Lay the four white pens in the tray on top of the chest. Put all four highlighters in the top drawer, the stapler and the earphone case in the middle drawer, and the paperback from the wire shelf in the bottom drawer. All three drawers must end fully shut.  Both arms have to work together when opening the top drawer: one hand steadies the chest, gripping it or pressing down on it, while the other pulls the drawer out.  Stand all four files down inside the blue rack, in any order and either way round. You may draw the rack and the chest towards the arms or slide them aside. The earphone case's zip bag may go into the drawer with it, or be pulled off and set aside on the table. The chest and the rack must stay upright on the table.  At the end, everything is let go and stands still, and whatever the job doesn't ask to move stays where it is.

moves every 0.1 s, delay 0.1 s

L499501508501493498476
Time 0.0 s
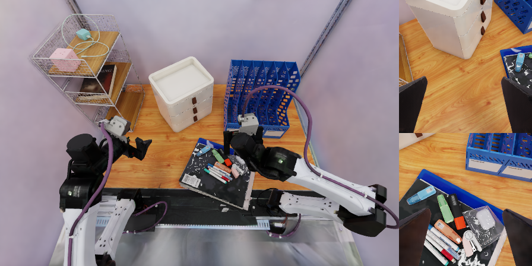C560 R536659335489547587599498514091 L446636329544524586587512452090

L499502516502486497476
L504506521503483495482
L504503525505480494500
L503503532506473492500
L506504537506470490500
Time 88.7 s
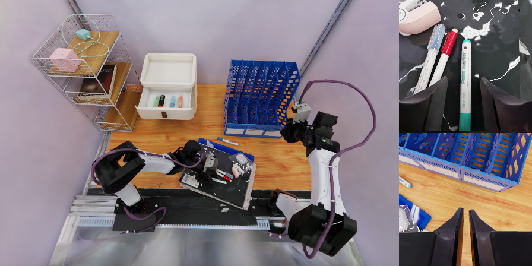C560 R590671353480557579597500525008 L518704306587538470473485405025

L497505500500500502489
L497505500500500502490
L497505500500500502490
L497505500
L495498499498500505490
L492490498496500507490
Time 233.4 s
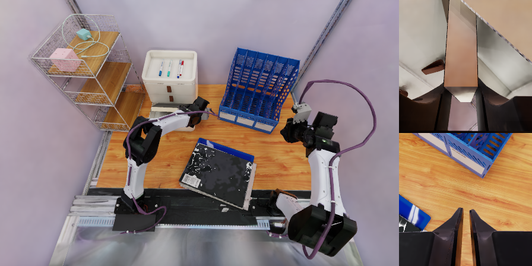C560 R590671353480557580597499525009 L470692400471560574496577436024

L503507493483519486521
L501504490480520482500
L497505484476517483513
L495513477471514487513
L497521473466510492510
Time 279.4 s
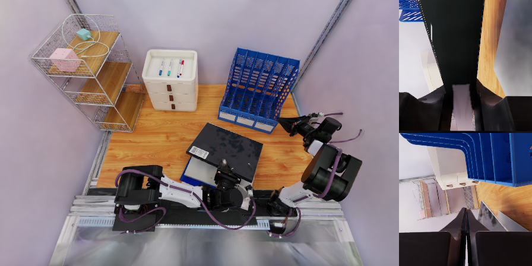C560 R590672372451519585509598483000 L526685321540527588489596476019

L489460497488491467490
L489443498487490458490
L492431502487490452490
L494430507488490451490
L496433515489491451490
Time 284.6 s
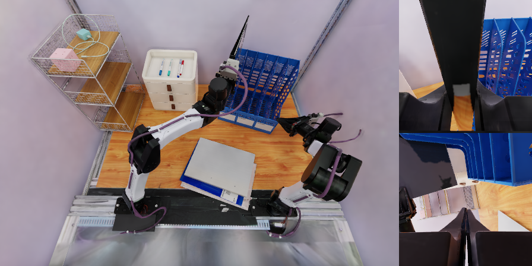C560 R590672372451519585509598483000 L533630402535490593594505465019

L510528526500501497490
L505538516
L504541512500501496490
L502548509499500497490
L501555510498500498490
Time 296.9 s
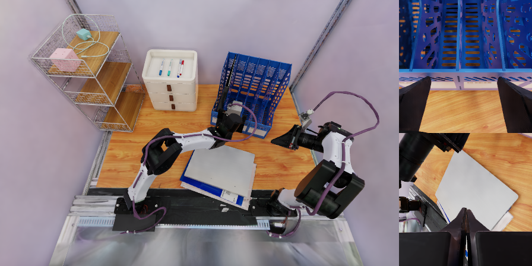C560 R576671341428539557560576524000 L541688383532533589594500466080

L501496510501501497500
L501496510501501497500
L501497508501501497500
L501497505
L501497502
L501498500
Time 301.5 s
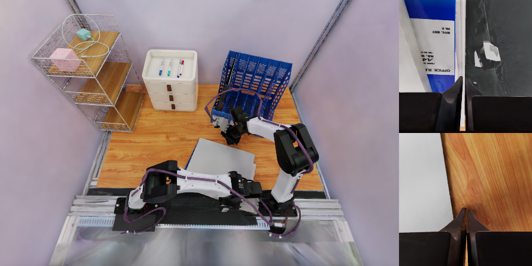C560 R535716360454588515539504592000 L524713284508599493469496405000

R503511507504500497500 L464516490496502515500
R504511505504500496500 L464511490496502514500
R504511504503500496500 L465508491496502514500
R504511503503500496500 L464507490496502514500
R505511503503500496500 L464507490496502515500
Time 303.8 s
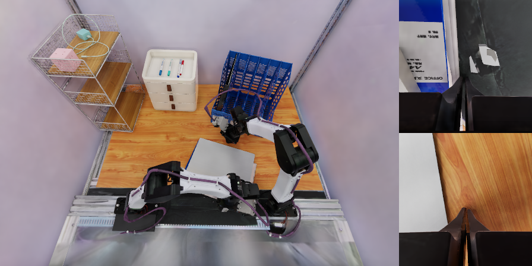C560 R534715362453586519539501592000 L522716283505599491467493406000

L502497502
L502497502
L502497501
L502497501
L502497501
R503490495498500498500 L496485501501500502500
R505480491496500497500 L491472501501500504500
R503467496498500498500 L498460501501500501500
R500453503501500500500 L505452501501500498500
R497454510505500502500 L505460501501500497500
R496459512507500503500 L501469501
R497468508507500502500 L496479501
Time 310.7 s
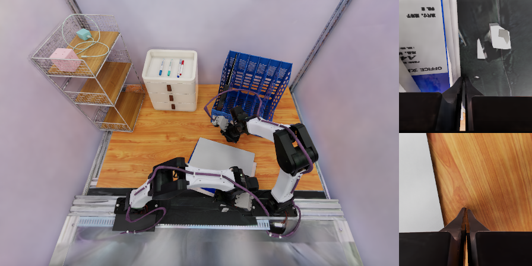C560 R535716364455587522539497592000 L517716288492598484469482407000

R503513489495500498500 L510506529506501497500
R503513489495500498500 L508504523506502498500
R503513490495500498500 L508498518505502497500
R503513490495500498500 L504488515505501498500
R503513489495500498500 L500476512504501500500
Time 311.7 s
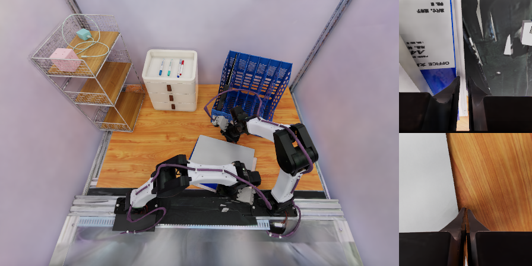C560 R535716364455587522539497592000 L519714294493599492468491406023

R503513489495500498500 L516469522538500480540
R503513489495500498500 L509473519536501483539
R503513489495500498500 L503477517534500486525
R504513488495500498500 L503479517525499489500
R503513488495500498500 L505478514517498490500
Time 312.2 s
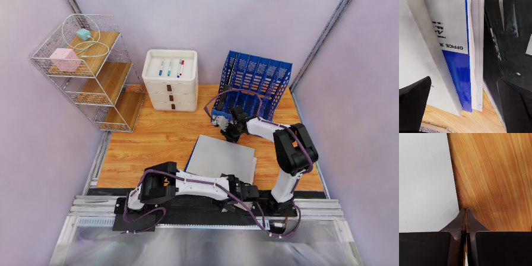C560 R535716364455586523539496592000 L520711298506596529462529412080

R504513488495500498500 L508478511510497491500
R504513488495500498500 L506480508506497492500
R504513488495500498500 L506488505504497492500
R503513488495500498500 L509496505503497491500
R503513488495500498500 L508504504503497491500
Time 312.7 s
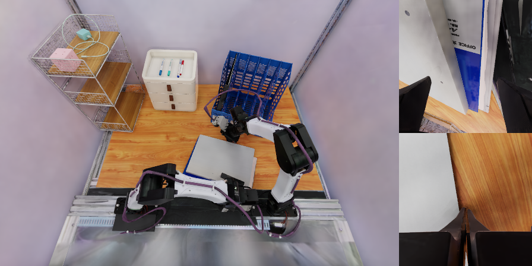C560 R535716364455586523539496592000 L521710300510592538463539415080

R504513488495500498500 L507510504503498493500
R504507488494500497500 L501512502506498495500
R505500488494501497500 L498512500509499496500
R502500484495501498500 L498509499508499497500
R499500481495501498500 L500504499506499498500
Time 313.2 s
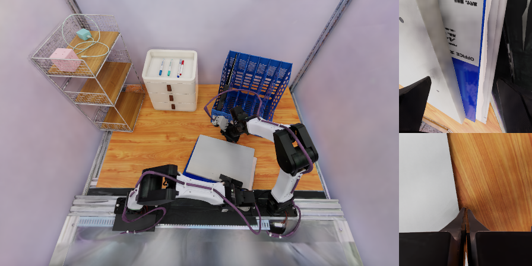C560 R535716364455586523539496592000 L521715301513589544465545418080

R498501475495501498500 L502501500503498498500
R496501469495501498500
R495502463494501499500
R494502460492501499500
R497502465491501499500
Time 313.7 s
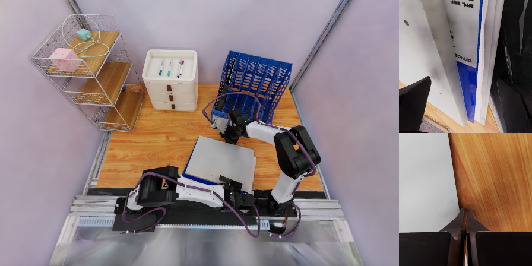C560 R533716361456586526538492592000 L521715301515588545467547418080

R500502472491502499500
R502502476491502499500 L499502500
R502502477491502499500 L499502500
R502502477490502499500 L499502500
R502502477490502499500
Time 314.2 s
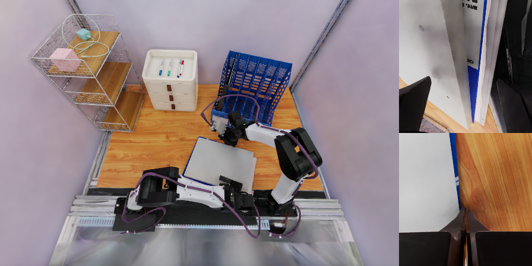C560 R533716359456586526537492592000 L522715301515587547468549419080

R503502477491502499500
R503502478491502499500
R503502478491501499500
R503502480492501499500
R503502484493501499500
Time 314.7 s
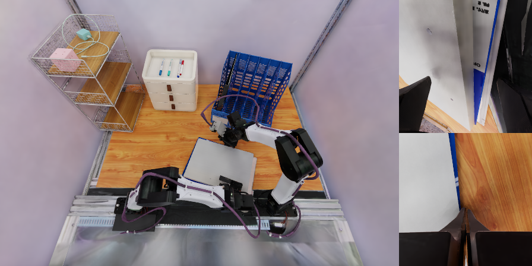C560 R532716357456587524539494592000 L522715301515587547468549419080

R503502487494500499500
R503502489495500499500
R502501492496500499500
R502501494
R501501496
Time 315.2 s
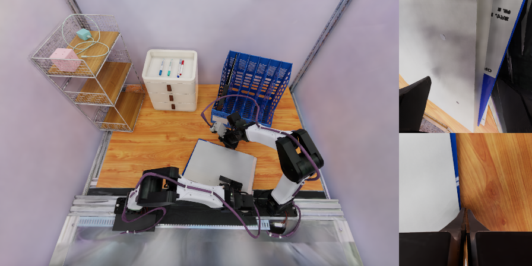C560 R533716354457588521540498592000 L522715301515587547468549419080

R501501498
hold
hold
hold
R501507500 L502498499506500496493
R501512499 L504496499513499492493
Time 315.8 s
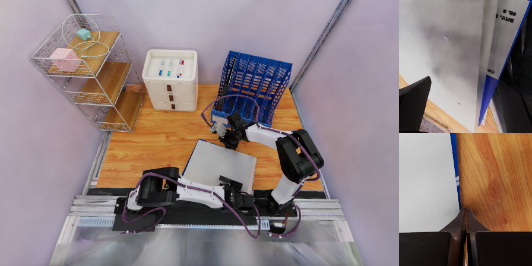C560 R533716354457588520540498592000 L522715301515587547468549419079

R501512500 L504495499519499489486
R501512499 L503494501522498487491
R501511499 L503493502520498488494
R501511499 L503492504518497488500
R501511500 L502492501517497489500
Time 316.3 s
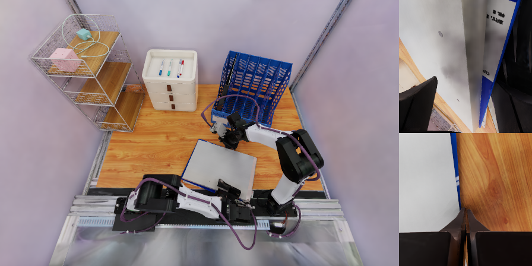C560 R533716354457588520540498592000 L521714301521574564470568433064

R501511500 L501492500518497488500
R501511500 L500489498520498489493
R501511499 L499487497520498489493
R501511499 L499486497518499490490
R501511499 L499482497516499491495
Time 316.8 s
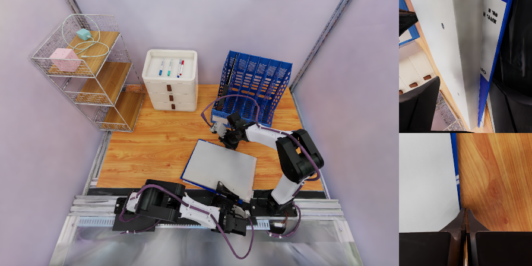C560 R533716354457588520540498592000 L521712299527554580477584451056

R501511500 L499483498512499492500
R501511500 L500482500511499494500
R501511500 L500483501508499494500
R501511499 L500484502507499495500
R501511499 L500484502506499495500
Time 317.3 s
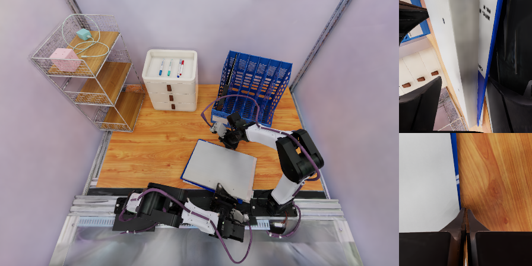C560 R533716354457588520540498592000 L521712298529548583478588457053

R501511499 L501484502506499496500
R501511499 L501484502505499496500
R501511500 L501484502505499496500
R501512499 L500485503505499496500
R501511500 L501486503504499497500
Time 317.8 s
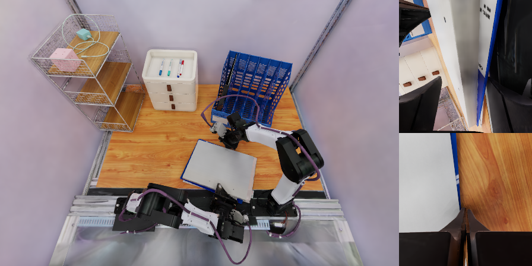C560 R533716354457588520540498592000 L520711298530546584480589459053

R501512499 L501488504503499497500
R501511500 L502489503502499497500
R501511500 L502489503502499497500
R501511500 L502489503502499498500
R501511500 L502490503502499498500
R501512499 L502490502
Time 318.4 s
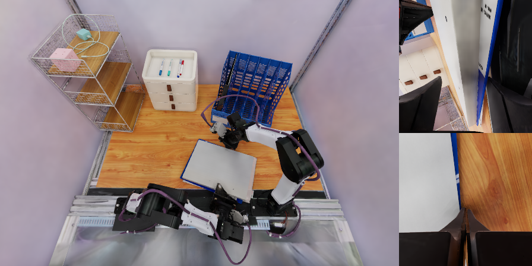C560 R533716354457588520540498592000 L520711298530545584480589460053

R501511499 L502490501
R501511499 L502492501
R501511500 L502495501
R501512499 L502497501
R501511500 L502497501
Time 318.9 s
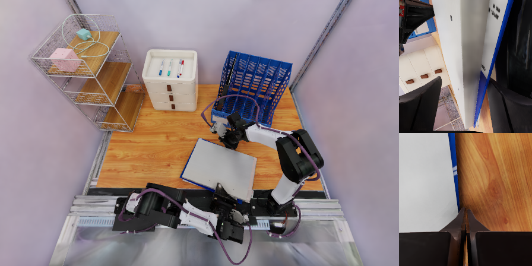C560 R533716354457588520540498592000 L520709298530544585481590460053

R501511500 L502497501
R501511499 L502497501
R501512500 L502497501
R501511500 L502497500
R501511500 L502497500
R501512499 L502497500
R501511499 L502498500
R501511500 L502498500
R501512499
R501512499
R501512499
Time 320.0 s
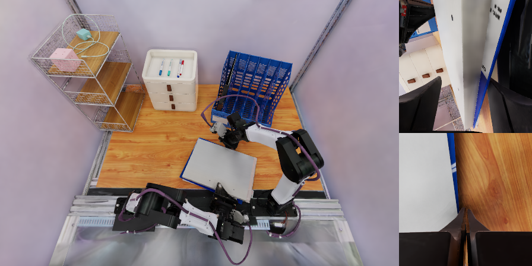C560 R533716354457588520540498592000 L520709298530543585481590461053

R501511499 L505494502504501496495
R501512499 L509489504508501493495
R501511500 L512485510511501491494
R501512499 L513484515511500490495
R501511499 L510486521510499490500
R500511498 L510485527510498490500
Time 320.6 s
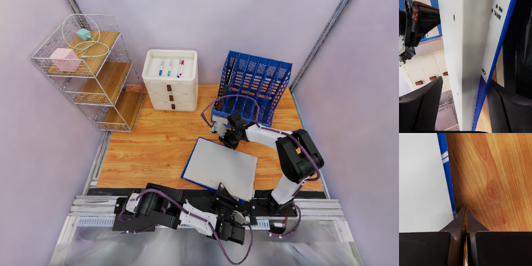C560 R533716354457588521540497592000 L523707298534538586480592468050

R500512497 L506487532508496491507
R500511495 L502488537507494493500
R500511493497499501500 L500488532505493493500
R500511490495499500500 L499489527503493493500
R500511487494498500500 L499490523502493492500
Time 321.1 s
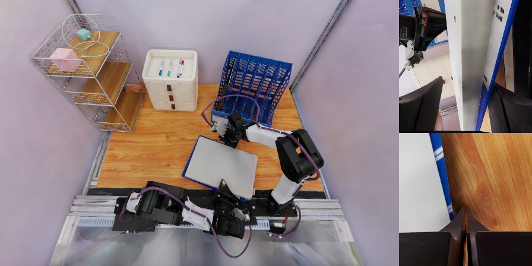C560 R533716357457587525541493591000 L525707303537532587478594474050

R500511485493498500500 L499491521502493491500
R499511485493498500500 L499491521501493491490
R499511485493498500500 L499491521501493491490
R499511485493498500500 L499491520501493491490
R500511484493498500500 L499490520502493491460
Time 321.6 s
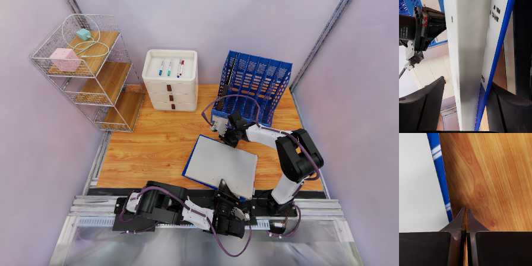C560 R533716358457586526541493591000 L525707303536533587477594474045

R500511484492498500500 L499490521502493491460
R499512482492498500500 L500489521502493490466
R499511480491498500500 L500488521502492488468
R499511480491498500500 L500488521502492488468
R499511480491498500500 L500488520502492488468
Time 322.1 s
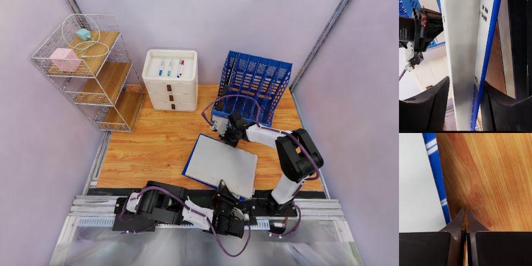C560 R533716359457586527541491591000 L524707303537534587475593474033

R501498478486507509500 L500488521502492488490
R503484476481515518500 L500488521502492488490
R508468472478522527500 L500488521502492488490
R512455468478527533500 L500488520501492487490
R512439473483529536500 L500488513497497494473
R506430471484528541500 L496489508497500504475
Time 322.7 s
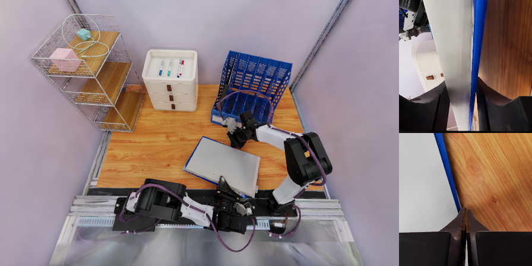C560 R541710352446580526563518576000 L525700307533524591489597478026

R508430480487527541500 L495480507497500504475
R517427505496530538500 L498470502497502503475
R528431522501532535500 L502466498496503499490
R535436527502531533500 L504466497496503497490
R543442532503531532500 L504481497496503499490
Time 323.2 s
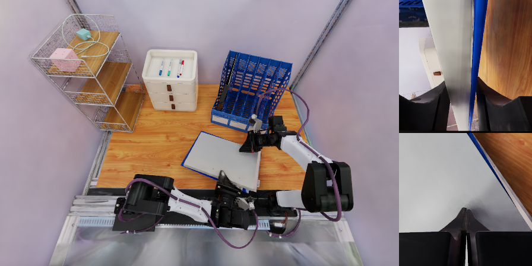C560 R548693341425558533567565536000 L524687309531524592492597478026

R549446536504531530500 L503495497496503500490
R553449539506532527500 L502506497497503502490
R555447541508531525500 L501512497496504503490
R553448541510529522500 L503514497496504503490
R553449540511528520500 L503515496495505503490
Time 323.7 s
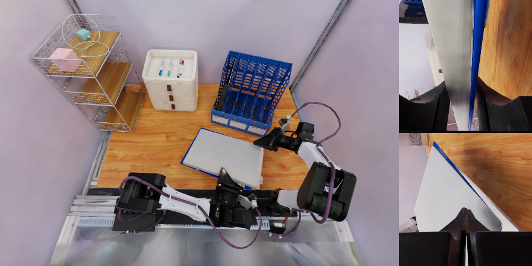C560 R565683349428536560542591495000 L524681310530521593494598479026

R552453540510526517500 L503515496495505503490
R554455541510526515500 L503515496495505503490
R551464539508524512500 L503515497495504503490
R549472535506523510500 L502514498496504503490
R537473528509516503500 L501511498497503503490
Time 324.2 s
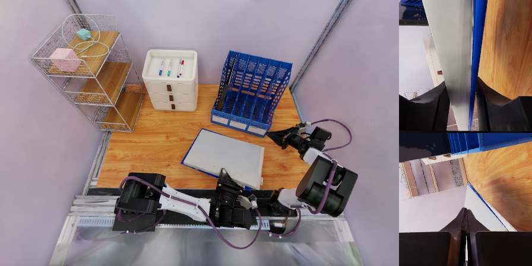C560 R578679357440526575511596476000 L525682309532523592493597478026

R529472523512511496500 L501508499498502502490
R523470519516508489500 L502504499
R520472517517507487500
R519473516517506486500
R519475515516506485500
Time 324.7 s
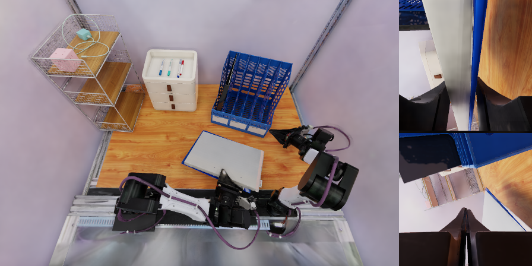C560 R582678359443523579498596471000 L525685309534527590491596475026

R518476514515505486500
R514477512514504487500
R510479510513502489500
R506484508510501491500
R503491505507500494500
